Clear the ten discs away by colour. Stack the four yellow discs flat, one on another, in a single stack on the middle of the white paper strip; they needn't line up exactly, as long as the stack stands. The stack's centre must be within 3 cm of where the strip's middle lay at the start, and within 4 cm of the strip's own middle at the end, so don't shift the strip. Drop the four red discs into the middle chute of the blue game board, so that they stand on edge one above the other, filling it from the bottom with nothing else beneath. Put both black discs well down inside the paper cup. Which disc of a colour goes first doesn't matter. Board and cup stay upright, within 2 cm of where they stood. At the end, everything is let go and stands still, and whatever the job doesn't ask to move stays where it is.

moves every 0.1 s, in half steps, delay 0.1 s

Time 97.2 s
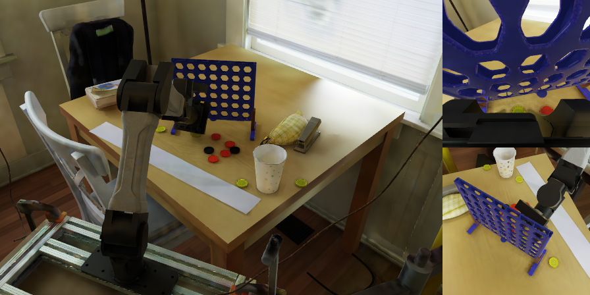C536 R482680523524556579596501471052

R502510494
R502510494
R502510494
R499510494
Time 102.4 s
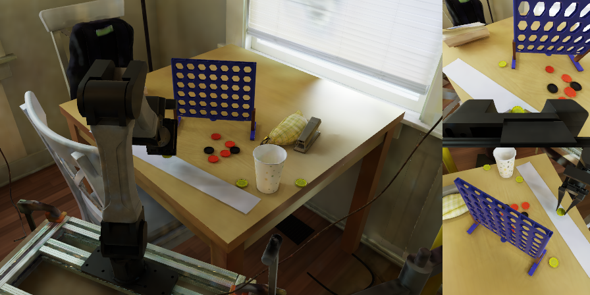C536 R462673484507558581600499492028

R497492508
R499494504
hold
hold
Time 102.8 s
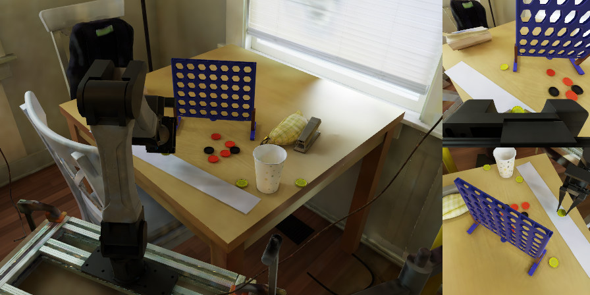C536 R461672485506556583600500493028

hold
R502512501
R499522502
R499528502500500500490
R499530497
R499524497
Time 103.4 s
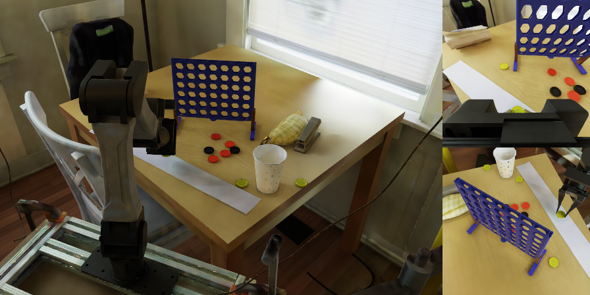C536 R461675486506556583600500493028

R498520499
R500520500
R500522500
R499520497
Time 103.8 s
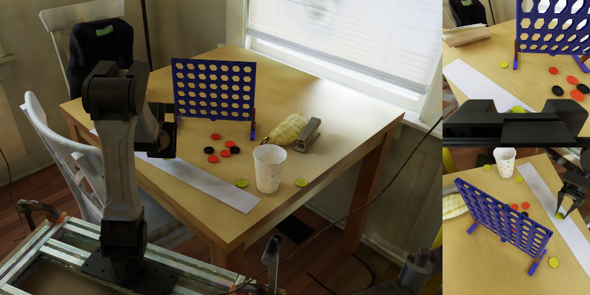C536 R461677486506556583600500494028

R499514497
R501508496
R499506497
R499508494
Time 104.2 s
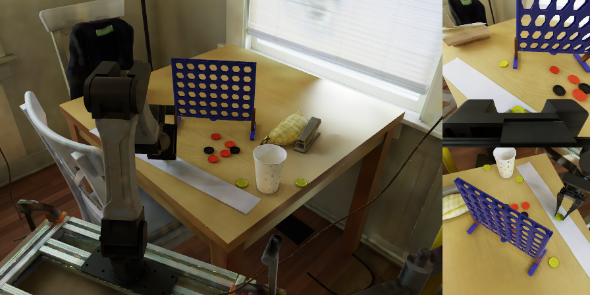C536 R461678487506555583600500494028

R500508493
R500508493
R501506496
R499504497
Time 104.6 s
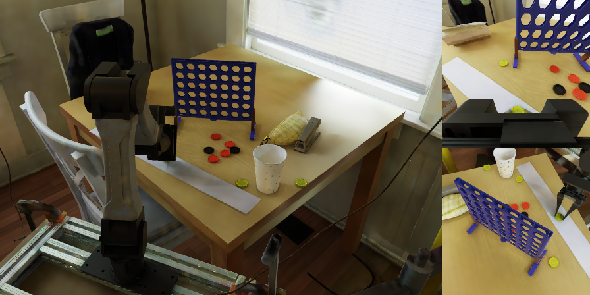C536 R461679486506556583600500494028

hold
hold
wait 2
R500500500500498500516
R500500500500498500516
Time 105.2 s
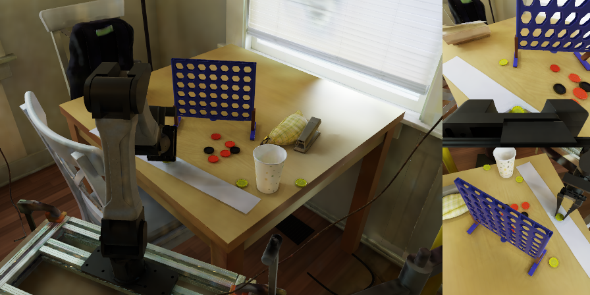C536 R461679486505556583600500494029

R500500500500500500514
hold
hold
hold
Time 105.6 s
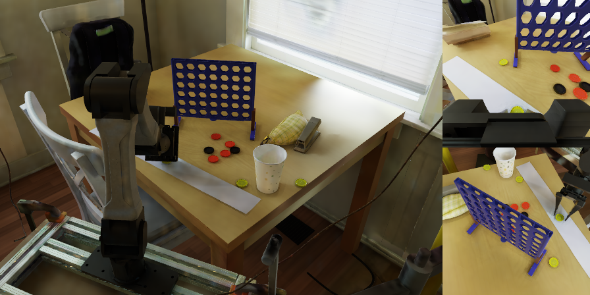C536 R461679486505556583600500494043

hold
R501464510510500499510
R501428520519500500510
R490416544517502499505
R478412567513506502500
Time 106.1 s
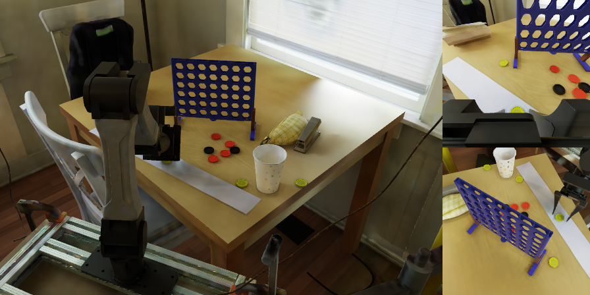C536 R461677486505554584600500494054

R476430566506506502500
R472452568501510503500
R472482561491514503500
R472502558483518503500
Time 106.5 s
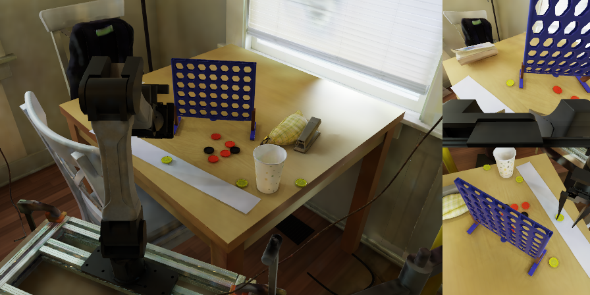C536 R456665499505547588600500495053

R470516561481518504500
R475520560483520503500
R484524557486520503500
R494522534486516503500
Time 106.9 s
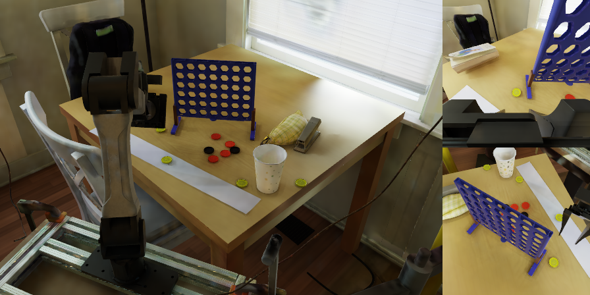C536 R449666511508551585599500490053

R504522527489514502500
R510518525492512502500
R509516530494510501500
R510514528494510501500
